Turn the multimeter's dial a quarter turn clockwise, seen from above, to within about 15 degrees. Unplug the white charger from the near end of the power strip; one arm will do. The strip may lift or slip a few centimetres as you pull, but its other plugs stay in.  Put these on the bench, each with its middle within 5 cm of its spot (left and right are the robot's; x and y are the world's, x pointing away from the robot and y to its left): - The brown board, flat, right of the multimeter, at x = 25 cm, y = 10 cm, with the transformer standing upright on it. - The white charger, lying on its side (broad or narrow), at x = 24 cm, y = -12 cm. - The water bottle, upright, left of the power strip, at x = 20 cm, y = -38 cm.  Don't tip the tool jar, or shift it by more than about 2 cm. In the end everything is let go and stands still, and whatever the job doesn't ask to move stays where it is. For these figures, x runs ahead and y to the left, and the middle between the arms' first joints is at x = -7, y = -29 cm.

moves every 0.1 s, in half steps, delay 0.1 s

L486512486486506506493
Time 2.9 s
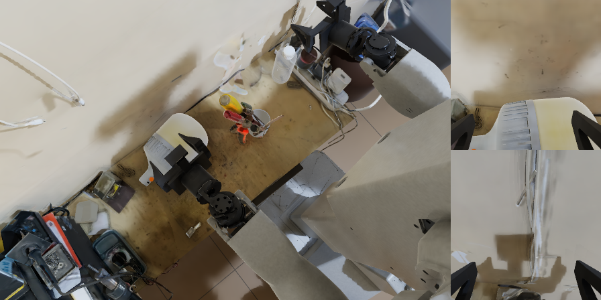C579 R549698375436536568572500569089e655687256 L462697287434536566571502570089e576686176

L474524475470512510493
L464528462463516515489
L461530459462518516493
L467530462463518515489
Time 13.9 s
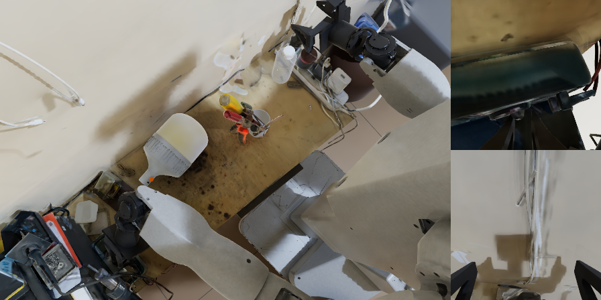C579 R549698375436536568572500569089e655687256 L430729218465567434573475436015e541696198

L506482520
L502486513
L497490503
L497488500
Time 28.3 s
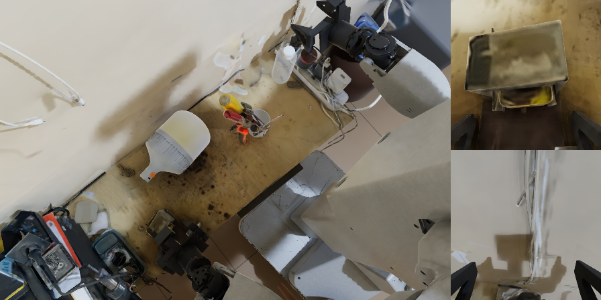C579 R549698375436536568572500569089e655687256 L462740236449574545568502573088e587679168

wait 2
L508470489
L518440481
L538420461
L554420441
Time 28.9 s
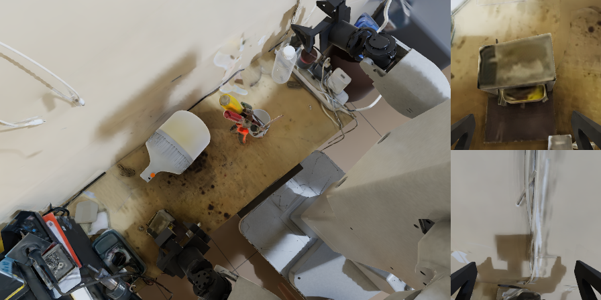C579 R549698375436536568572500569089e655687256 L463732234449573545569502573088e589677165

L543456456
L524492478
L504506499
L499500504
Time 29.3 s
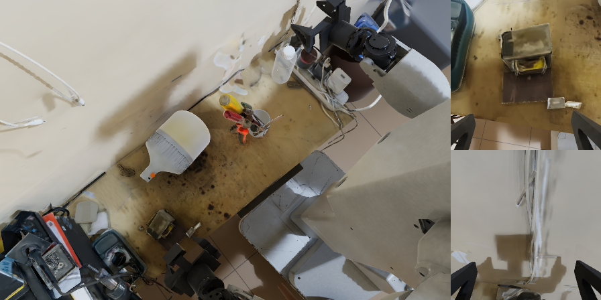C579 R549698375436536568572500569089e655687256 L469724226450574544568503573088e596670160

hold
hold
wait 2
R520500477
R539500454499496499500
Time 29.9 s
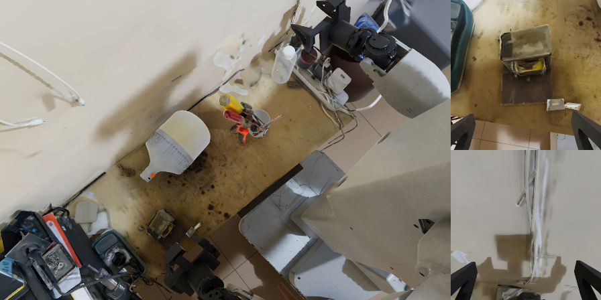C579 R549698374436536568572500569089e656687255 L469724227450574544568503573088e596670160

R545504449
R542510443497494497485
R536504437499492499485
R530502443499492499492e559460471
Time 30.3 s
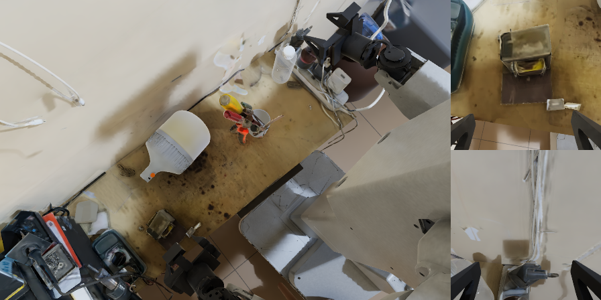C579 R557698365434537566571500571078e665681248 L469724227450574544568503573088e596670160

R509506439496488496483e549468484
R488510438496484496483
R478506445497484497491
R490504470500492497500
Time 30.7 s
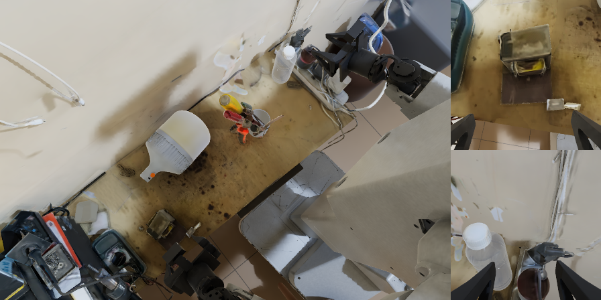C579 R557699353429539559564501577055e673676245 L469724227450574544568503573088e596670160

R487506482500494497494
R479506482499492499494
R476504482497492497500
R480502489500494497500
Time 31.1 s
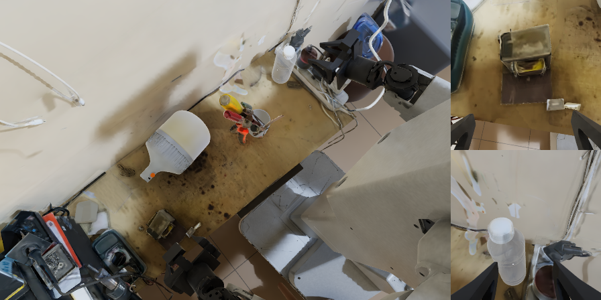C579 R554699348427541555560501580050e674675246 L469724227450574544568503573088e596670160

R483500492
R486502492500496500500
R487502490
R487504493499496499500
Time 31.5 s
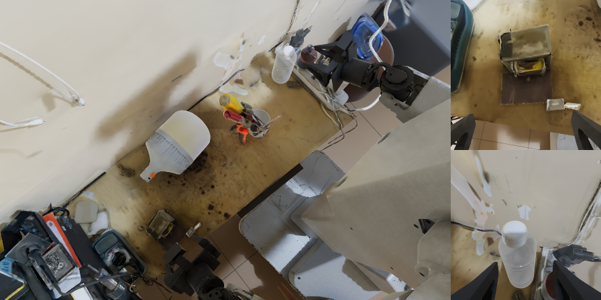C579 R551699347426541553558500582050e674676247 L469724227450574545568503573088e596670160

R484502490
R490502496
R496500499
Re506500508
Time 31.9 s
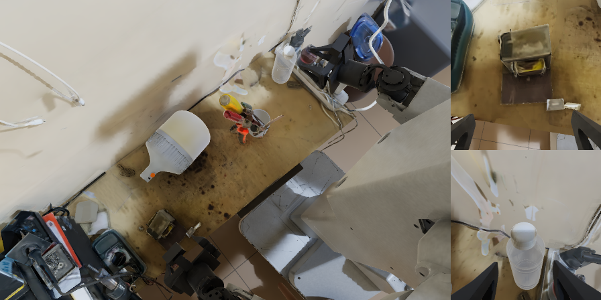C579 R549699345425542551556501583050e673677248 L469724227450574545568503573088e596670160

Re506500508
hold
hold
hold
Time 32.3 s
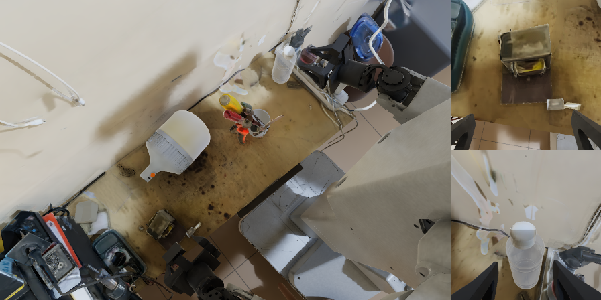C579 R549700345425542551556500583050e673677249 L469724227450574545568503573088e596670160

hold
R482508510
R466514517
R463514520
R471506522
R478506517
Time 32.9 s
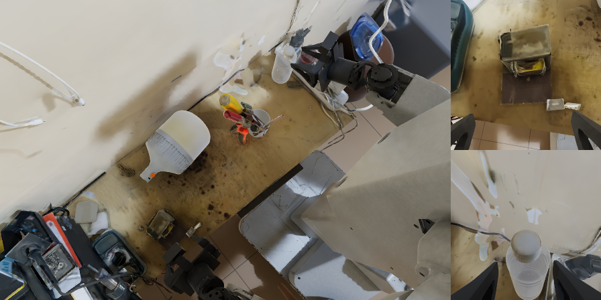C579 R543702348425542550556501583050e669680252 L469724227450574545568503573088e596670160

R480504514
R485504510
R487502510
R487504510
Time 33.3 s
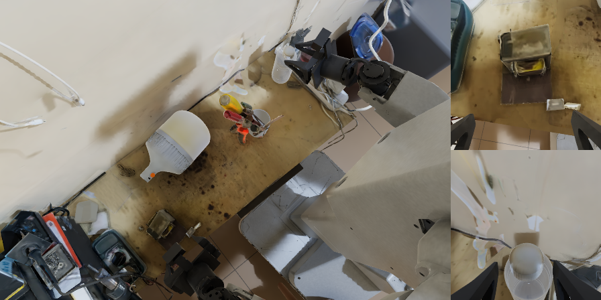C579 R540703350424542550556501583050e666683254 L469724227450574545568503573088e596670160

R487504510
R487504510
R493502507501500499495
R497500503501498499495
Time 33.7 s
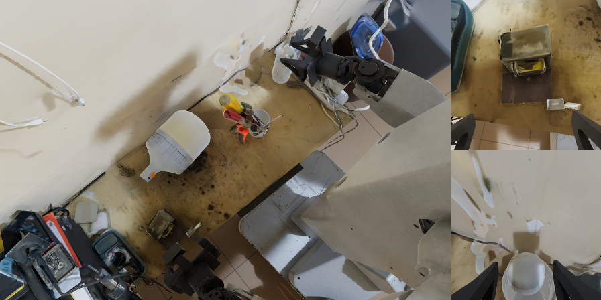C579 R538704352425542551556501583049e663684256 L469724227450574545568503573088e596670160

R500500500500500500490
R501500499500500500490
R500500500500500500490
R501500499500500500490
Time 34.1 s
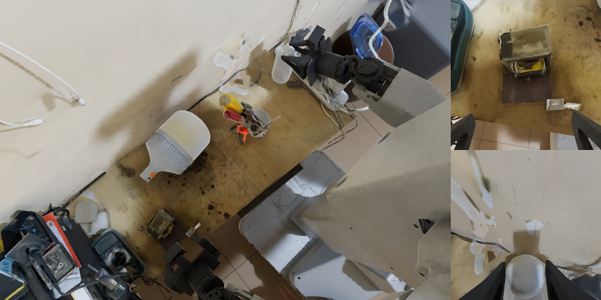C579 R537704352425542551556500583035e663685256 L469724227450574545568503573088e596670160

R501500499500500500490
R500500500500500500490
R500500500500500500495
R500500500500500500495
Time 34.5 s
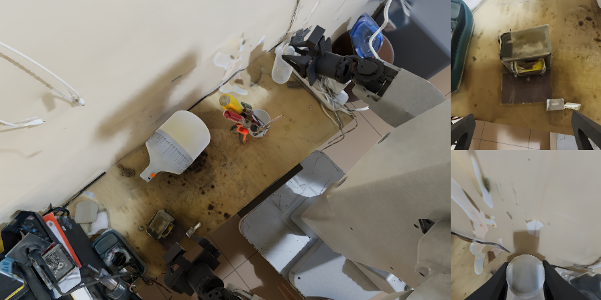C579 R537704352425542551556500583030e663685256 L469724227450574545568503573088e596670160

R500500500500500500495
R501500501500500500505
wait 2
R504486496
R510472490
R529472470500498500500
R545474454500496500500
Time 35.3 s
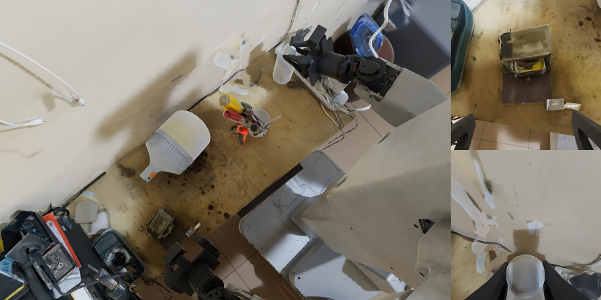C579 R538701351425542550556501583030e665683255 L469724227450574545568503573088e596670160

R552488447499494499500
R554496447499492499500
R556494448501492499500
R553494448501492499500
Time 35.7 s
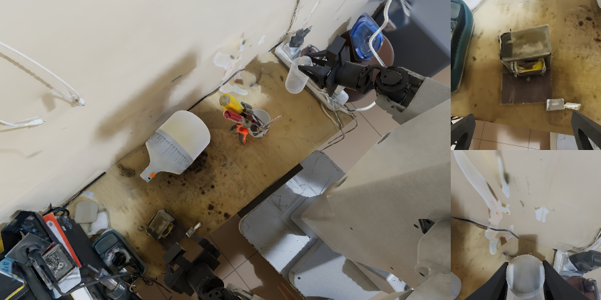C579 R547698341423542547552500585030e676676250 L469724227450574545568503573088e596670160

R537504436499488499500
R522512429500484500500
R513514432500484500500
R502514441500486500500e541474518
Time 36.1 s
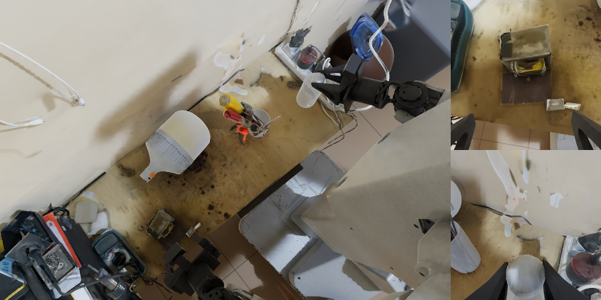C579 R554699329419542541545500589030e687666246 L469724227450574545568503573088e596670160

R495514453501490499500e531486525
R490512462501490499500
R491508475501492499500
R493504479
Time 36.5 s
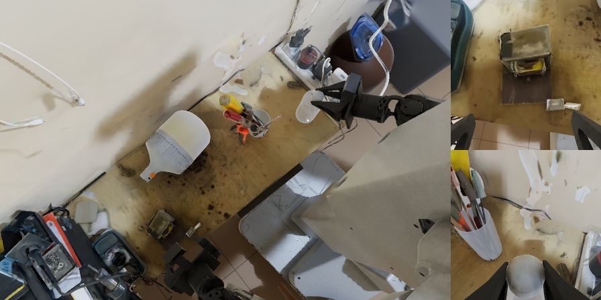C579 R553701320417543534538500592030e693663249 L469724227450574545568503573088e596670160

R494504483501496501500
R496504484e517498531
R497504492e520498537
R499508496
